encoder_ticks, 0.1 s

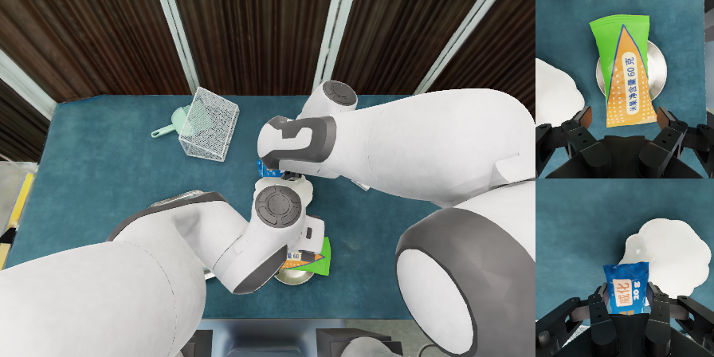R joints 5 18 12 -133 24 153 41, 502 -67 80, 0 25 -97, -100 0 0, 47. L joints -25 -2 -21 -157 -3 157 12, 280 -41 99, 2 -3 -100, -98 19 -2, 85. Camera 138 -15 843, 39 0 -92, -1 -100 0
2108,2251,2184,532,2316,3790,2513,47,1760,2028,1811,263,2019,3835,2184,85

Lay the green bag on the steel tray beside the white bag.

2110,2235,2179,530,2306,3773,2525,30,1755,2045,1800,281,2055,3832,2103,85
